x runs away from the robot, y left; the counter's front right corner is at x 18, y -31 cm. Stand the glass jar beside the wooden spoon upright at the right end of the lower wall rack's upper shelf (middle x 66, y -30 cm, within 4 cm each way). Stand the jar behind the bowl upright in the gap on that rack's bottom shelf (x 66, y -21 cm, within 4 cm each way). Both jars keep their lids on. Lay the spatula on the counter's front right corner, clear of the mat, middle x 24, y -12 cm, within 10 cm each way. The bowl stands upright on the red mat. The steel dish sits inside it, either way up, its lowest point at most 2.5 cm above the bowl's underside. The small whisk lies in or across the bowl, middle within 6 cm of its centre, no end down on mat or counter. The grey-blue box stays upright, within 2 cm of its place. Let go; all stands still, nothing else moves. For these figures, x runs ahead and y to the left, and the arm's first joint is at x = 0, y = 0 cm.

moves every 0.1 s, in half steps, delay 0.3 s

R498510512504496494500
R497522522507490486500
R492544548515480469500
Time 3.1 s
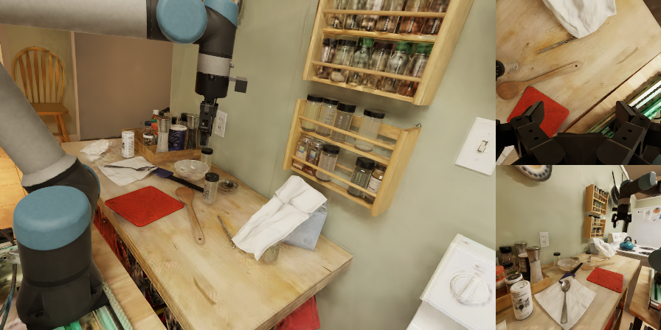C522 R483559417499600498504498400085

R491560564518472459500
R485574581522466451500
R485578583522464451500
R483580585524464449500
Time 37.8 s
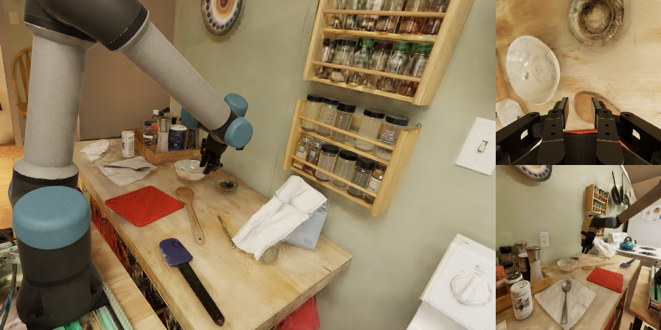C522 R477607487472590532554543428028

R496500512
hold
hold
R500514512
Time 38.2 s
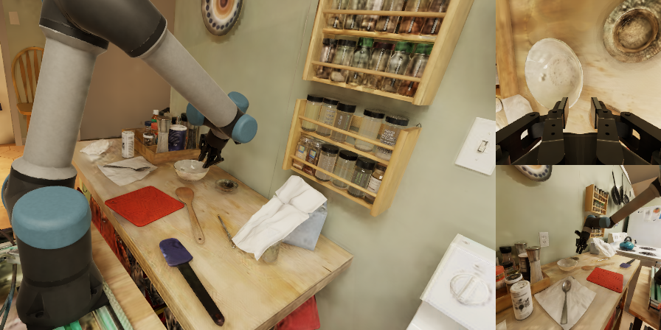C522 R475607497468589533562546436028

R501528524
R500554538
R498566544
R492568538
R485560529
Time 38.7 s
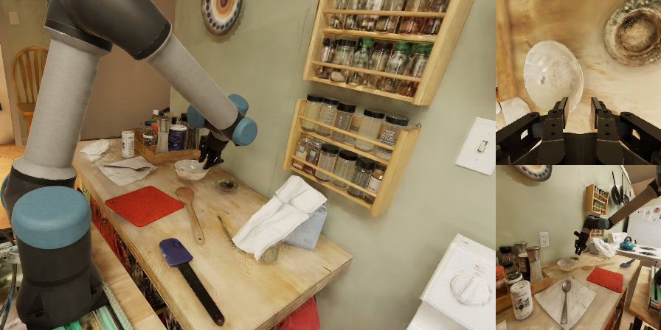C522 R475610499468589533562546436028

R485544517
R486536513
R494516504498500500472
R498506500498500500472
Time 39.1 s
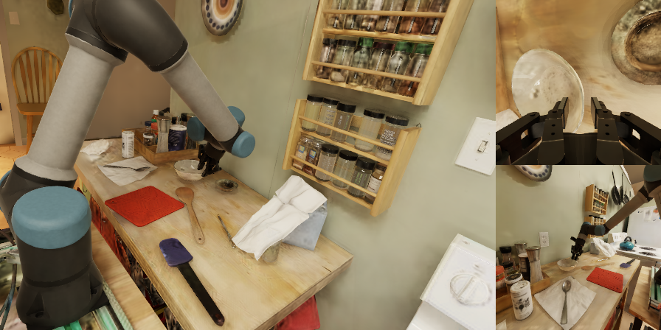C522 R473621506468589533562546436028

R502494496500500500473
R502492496500500500489
R504488496500500500493
R504486496500500500493
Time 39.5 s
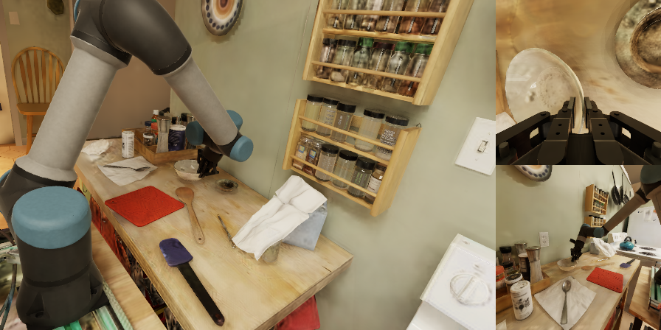C522 R472624507468589532562545436009

R508482496502500498493
R508480496
R506486496
R502492496
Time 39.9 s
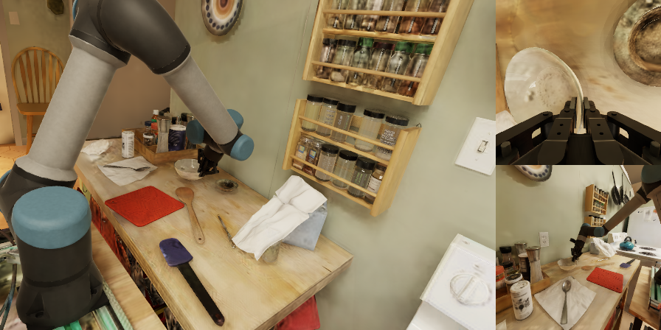C522 R473623506467589532562546436007

R502494498
R502496498
R502496500
R502496500
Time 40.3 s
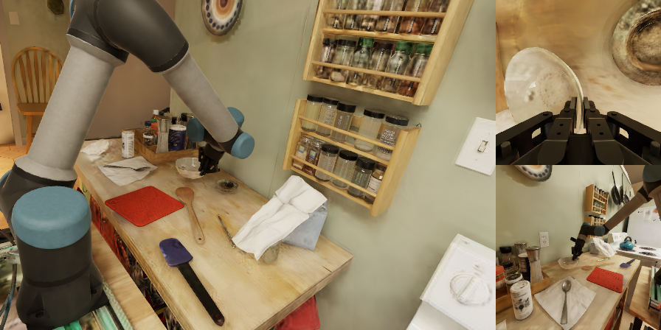C522 R473621506468589532562545436007

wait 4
R500480500
R498462500
R487444473
R474442447
R458462408
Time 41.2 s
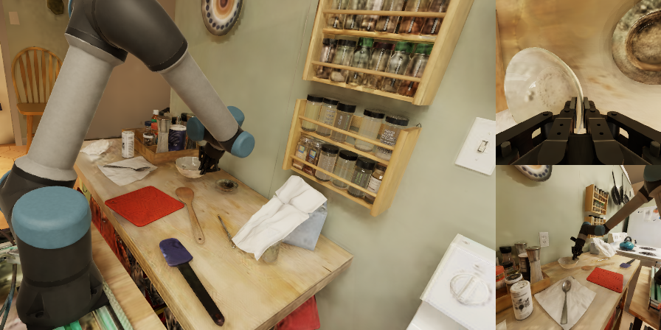C522 R473619505468589532562545436007

R450484390
R445502376
R445500378
R443502378
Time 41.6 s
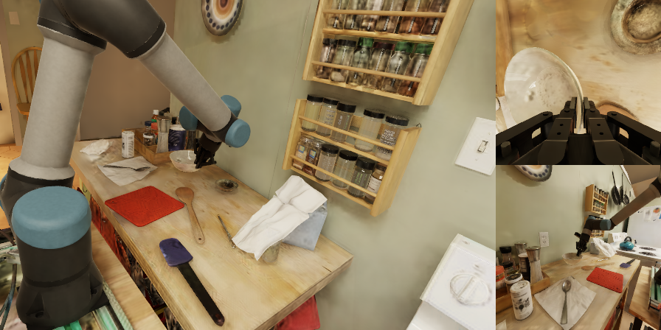C522 R468611494468589532562545436007

R443502376
R443504376
R445504376
R450510390
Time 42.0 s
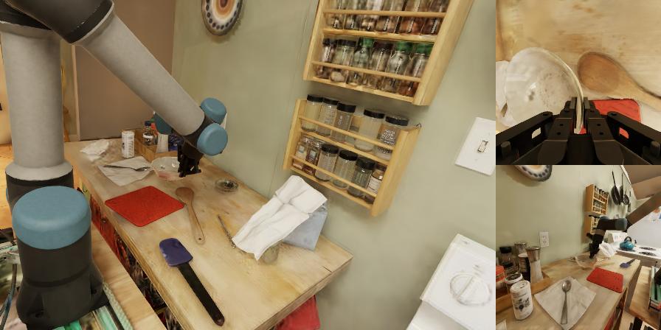C522 R458611472468589533562545436007

R456516402
R472538441
R485556469
R496556494
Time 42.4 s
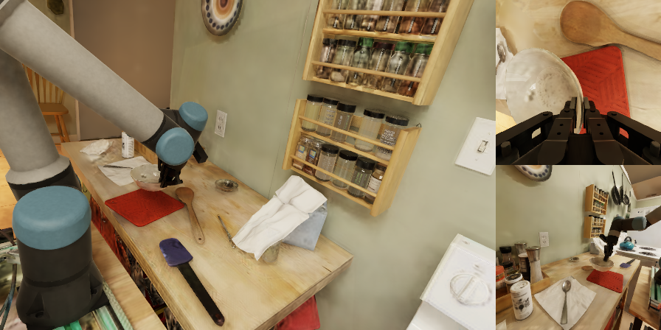C522 R449612451468589533562546437007

R498544496
R500524500498500502528
R498514498498500502528
R500504500498500500528
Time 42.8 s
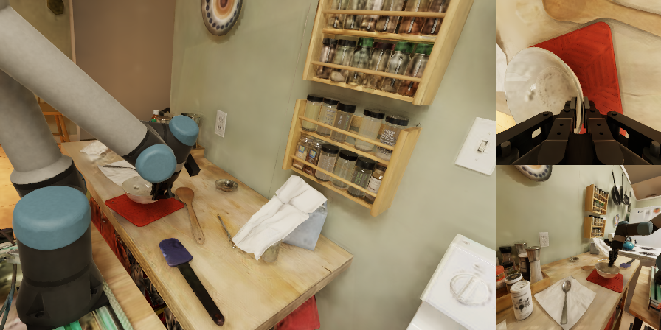C522 R446620445469589533563545437007

R500502500500500500516
R500502500
hold
hold
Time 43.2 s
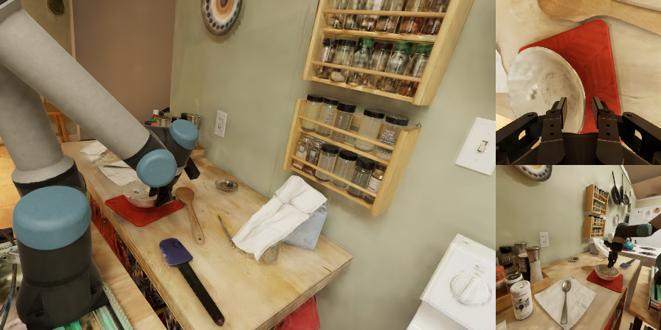C522 R446622445468589532562545436033

hold
R504486494
R510472490
R515446483
R519434483
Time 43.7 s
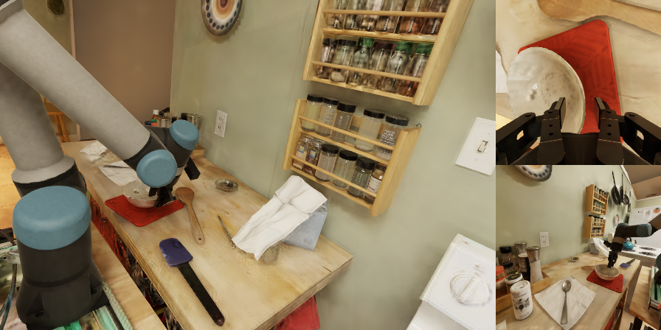C522 R446622445468589532562546436035

R532412497500506498494
R541402512500510498494
R568436551498524498495
R587476581496534498500
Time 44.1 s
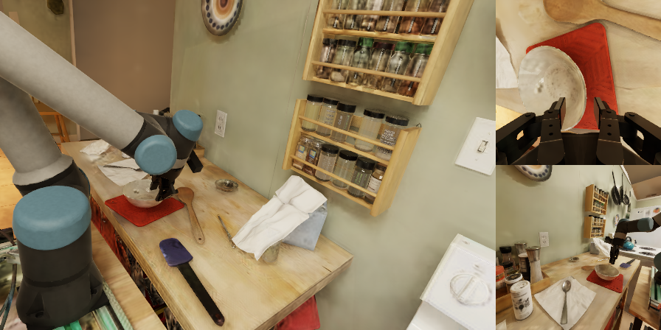C522 R448613442468589532562546436035

R602514602494544498500
R600514602496544496500
R600518602496544496500
R600516602496542496500
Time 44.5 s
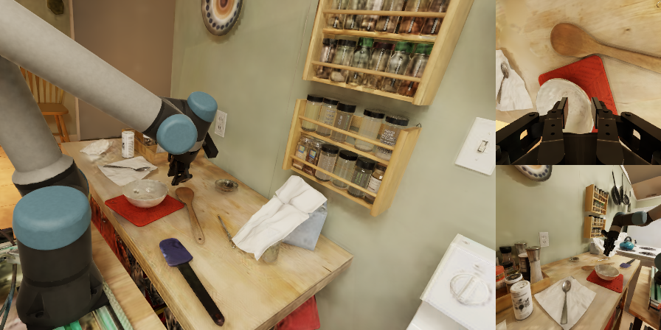C522 R460604452474590535551544426029

R600518600494542498500
R598518598496540498500
R586516587496536498500
R573512573498530498500
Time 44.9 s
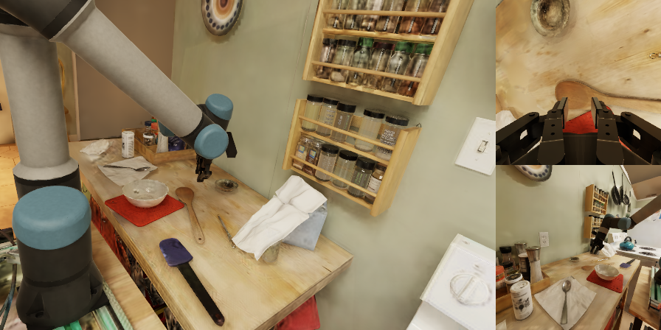C522 R478607470486591538530540414029

R550508550498522498500
R537506537498516498500
R517502519498508498500
R508498510
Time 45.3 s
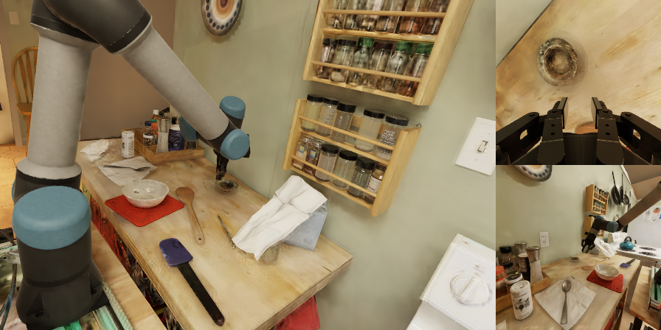C522 R493610485495592538511538408029

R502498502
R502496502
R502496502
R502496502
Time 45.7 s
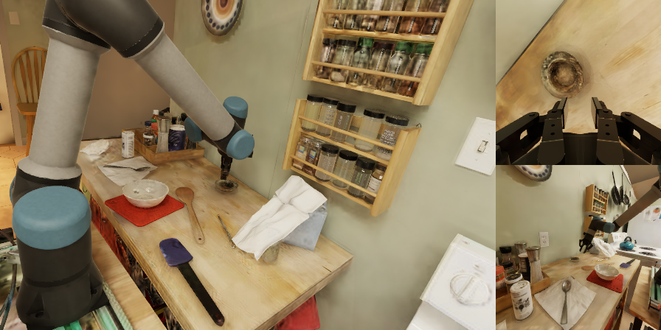C522 R496611488497593537507537407029

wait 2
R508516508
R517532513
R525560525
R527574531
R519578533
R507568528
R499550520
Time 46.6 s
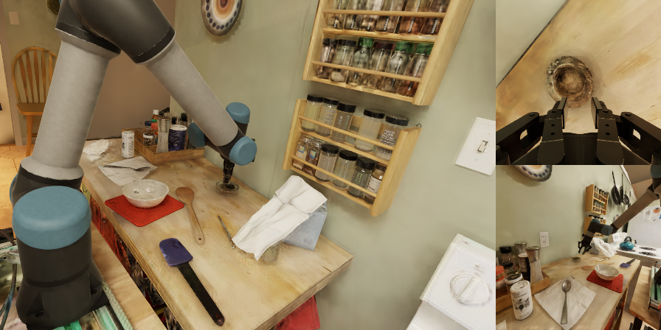C522 R499617491497593537507537407029

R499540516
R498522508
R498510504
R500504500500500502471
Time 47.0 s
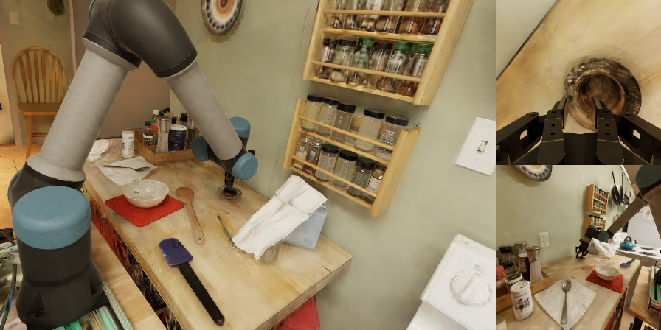C522 R501628496497593537507537407029

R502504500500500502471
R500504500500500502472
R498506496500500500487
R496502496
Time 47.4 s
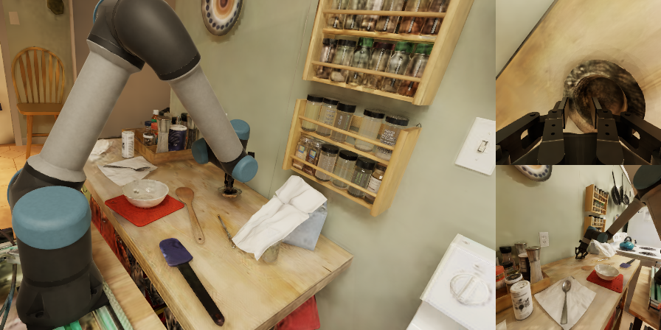C522 R501630497497593537507538408021

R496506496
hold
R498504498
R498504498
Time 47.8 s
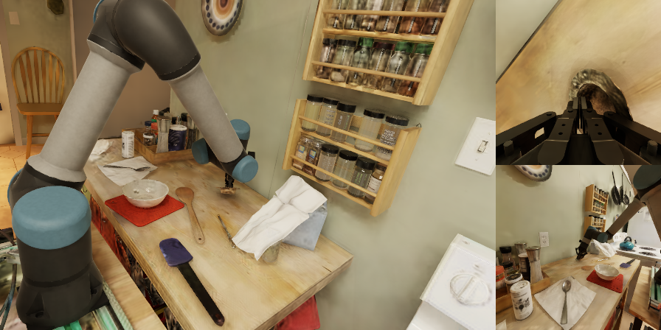C522 R501629497498592538507538408002

R498504498
R498504498
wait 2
R500502498498500502527
R500500498498500502527
R500498498500500500527
R500496500500500500514
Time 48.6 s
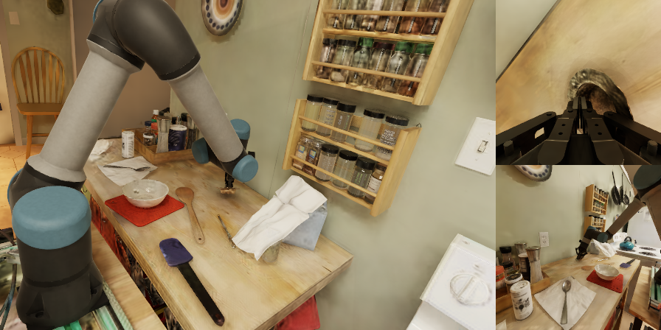C522 R501629497497593538507538408002

R502482494
R504466490
R501448482
R499438478
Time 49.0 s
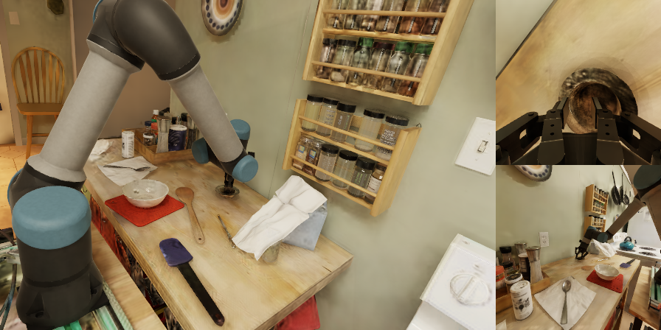C522 R501630496497593537506537407029

R487426473
R477420469
R473432473
R479448479
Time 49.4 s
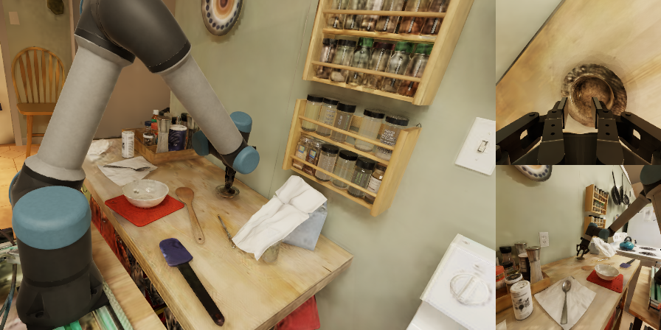C522 R500621493496593537506537407029

R490474490
R496486496
R500496500
R500496500
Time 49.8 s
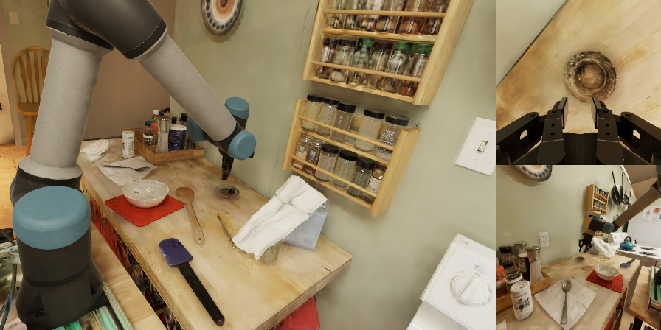C522 R496611489497593537506537407029

R500496500
R502496500
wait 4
R509504486
R519508469
R532524447
R539534436
R528556461
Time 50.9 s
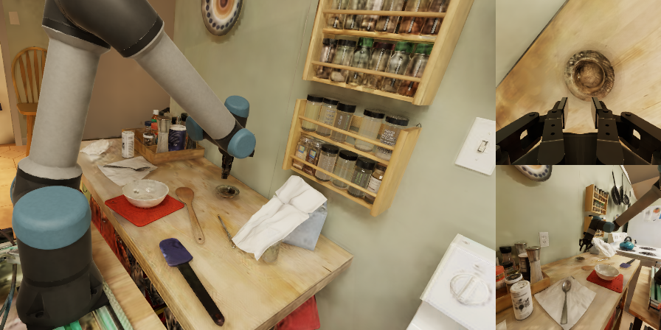C522 R497610487497593537506537407029

R514570495
R499576522
R497570522
R497552518
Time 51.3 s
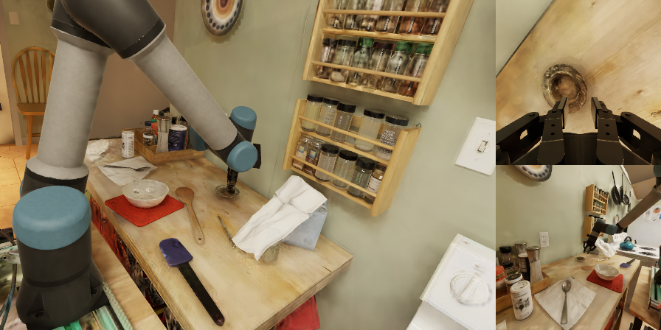C522 R503617479497593537507537407029

R497542514
R498522506
R498512504
R500504500500500498471
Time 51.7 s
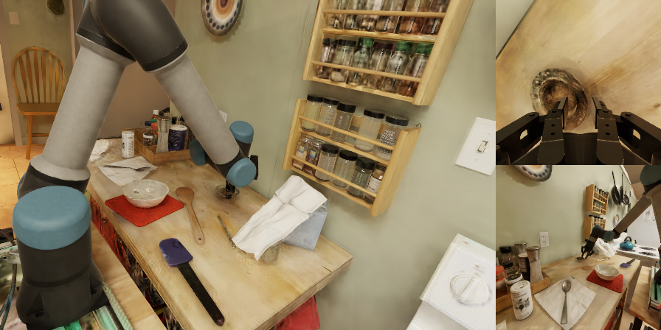C522 R503628482497593537507537408029

R502504500500500498471
R502504500500500500473
R500504500500500500485
R500504500500500500484
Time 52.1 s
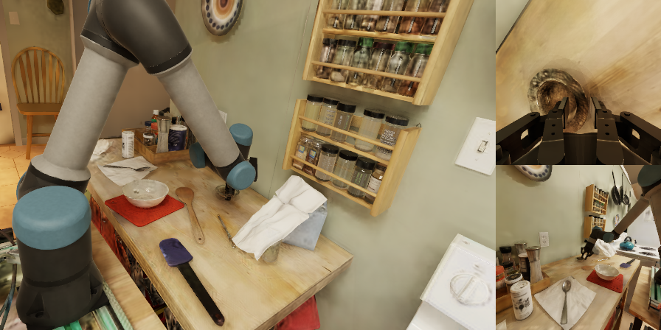C522 R503629483497593537507538408022

R500504500500500500484
hold
hold
hold
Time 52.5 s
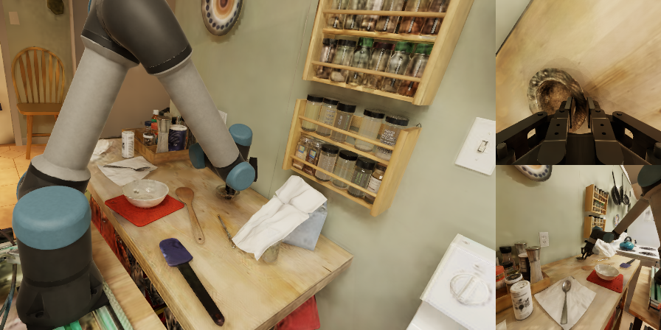C522 R503630483497593538507538408016

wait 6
R500484500
R500466500
R498426500
R498398498
R465390481494500498490
R435402467488500498490
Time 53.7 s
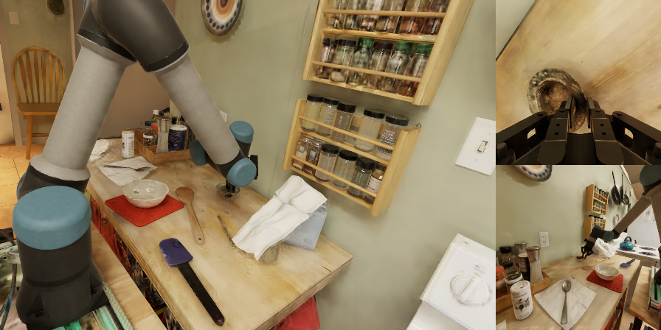C522 R503626483497593537507538408016

R396440446482500497490
R381466437480500499490
R369490429480500497490
R369490431480500499490
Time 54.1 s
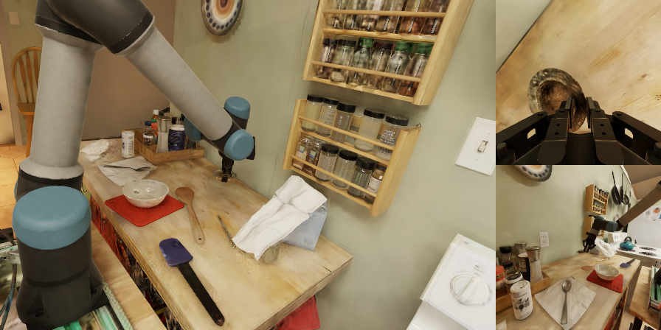C522 R495609479497594533507533406016

R369490431480500497490
R367490429478500499490
R369490429478500499490
R371492431480500499490
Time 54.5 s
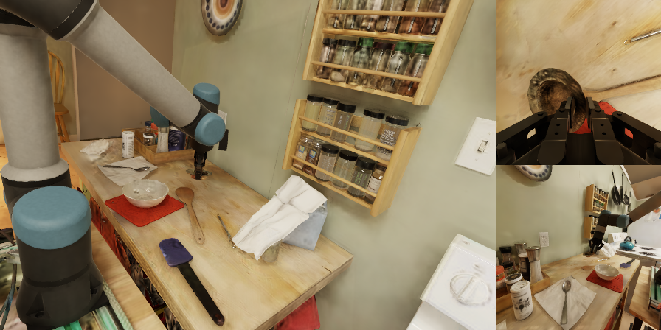C522 R472606467498598520507520402016

R386492441482500499490
R400494446484500499490
R430496463488500498490
R451498472492500498490
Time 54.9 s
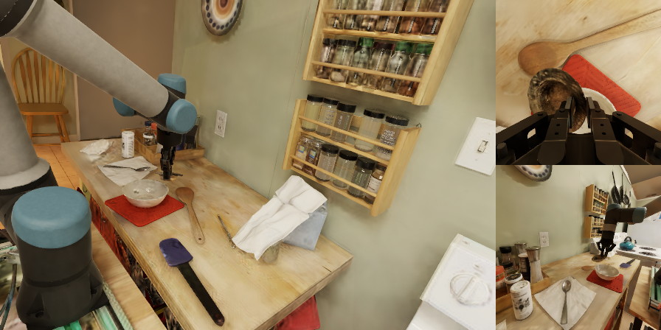C522 R449605455499600507507507401016

R477500487
R490500492
hold
hold
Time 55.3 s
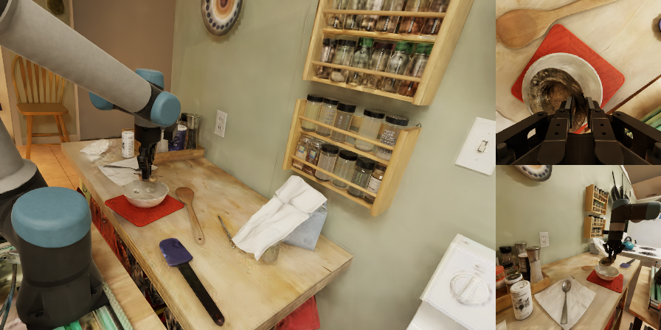C522 R437604448500600500507500400016

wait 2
R500520502
R498538502
R498564502
R498574502
R500566502
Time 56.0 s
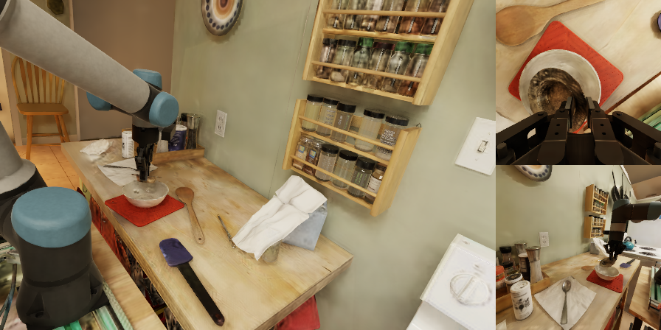C522 R437606448500600500507500400016

R500550502
R500524500500500500514
R500514500500500500511
R500504500500500500511
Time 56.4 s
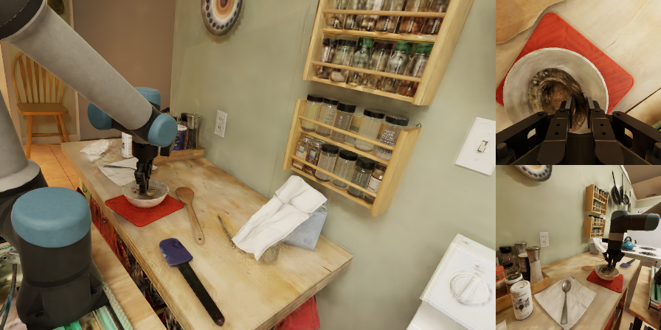C522 R436617448500600500507500400016

hold
hold
hold
hold
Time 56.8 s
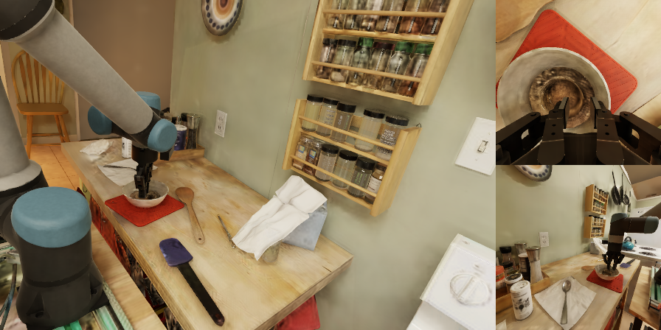C522 R436620448500600500507500400027

R500480500
R500460500
R512428500502490500513
R524412497502482500513
R554432492502460500513
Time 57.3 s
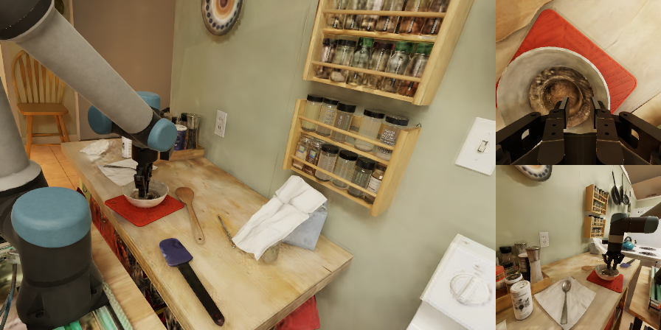C522 R436618448500600499507499400027

R576464487500444500500
R593494484500430500500
R593498484500428500500
R593502484502428500500
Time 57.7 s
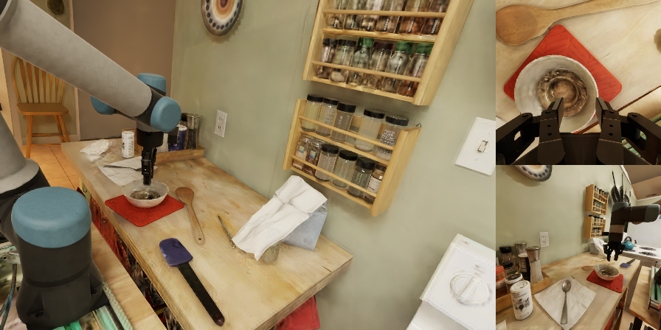C522 R442607446500600500523500403040

R593502484502428500500
R595502484502428500500
R595502484500428500500
R595502482500428500500
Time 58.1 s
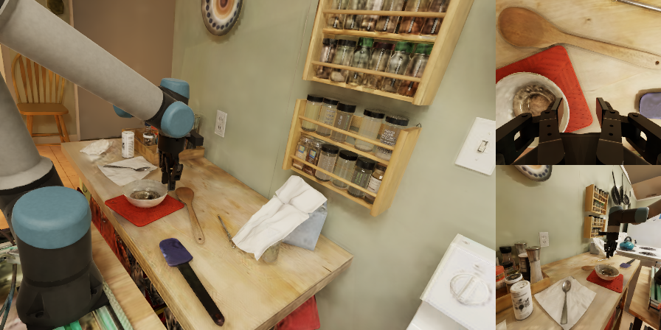C522 R458607443499600499563500422040

R595500482502430500500
R595502482502430498500
R597502484502430498500
R595502484500428498500
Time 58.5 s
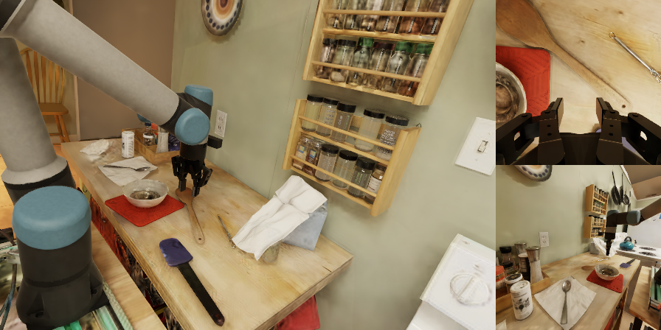C522 R475608439499600499591500457040

R597502484500428500500
R587502484500436500500
R580502487500442500500
R558498492502458500500
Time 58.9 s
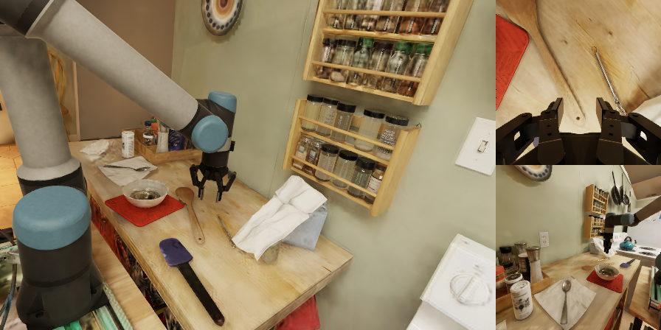C522 R491609436500600499600500501040

R544498494502470500500
R522496497502488500500
R512498500
R504496502
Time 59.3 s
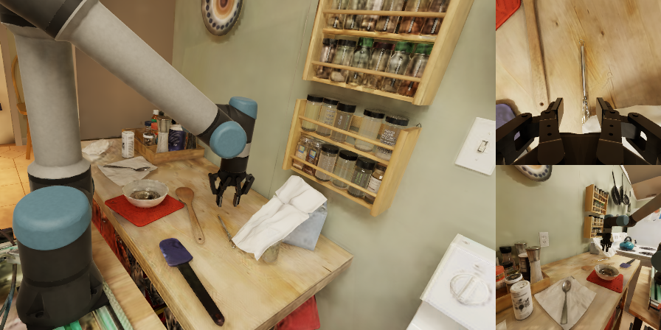C522 R504610433499600499594501534040

R504496502
R504496502
R504496502
R502498502
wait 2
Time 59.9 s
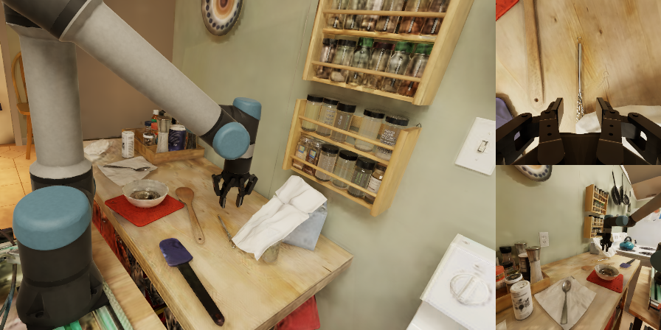C522 R505610433499600500593501537040

R500514502500500500492
R500528504500500500492
R498556504500500500492
R496574506
R494582504
R494576502
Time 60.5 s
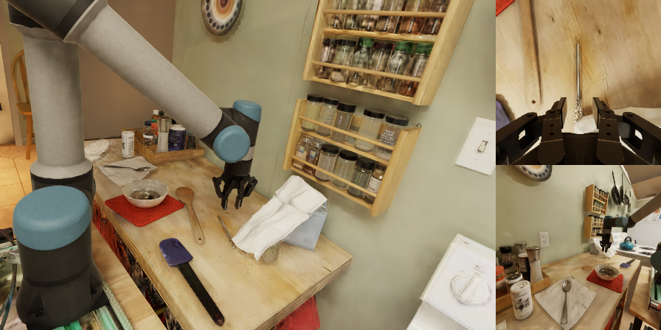C522 R506612434500600500593500537032

R494560500
R494550500
R494536500
R494532498
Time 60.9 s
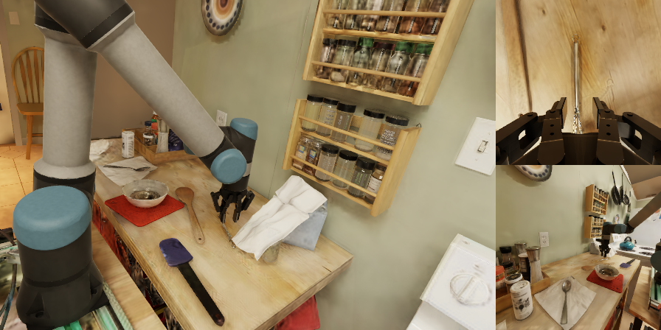C522 R506625434500600500593500537032

R494518498
R494510498
R494504500498500500468
R494504502498500500468
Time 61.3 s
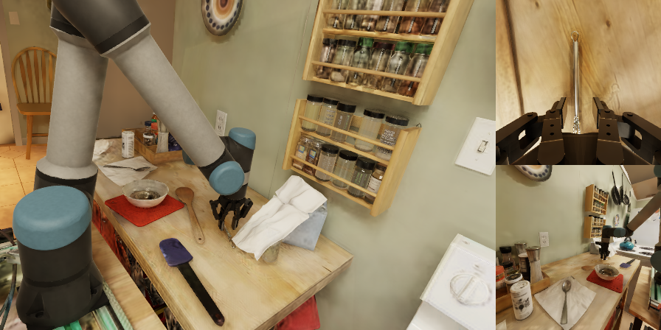C522 R506631434500600500593500537032

R494504502500500500470
R496500502500500500485
R496498502500500500493
R496494500500500500493
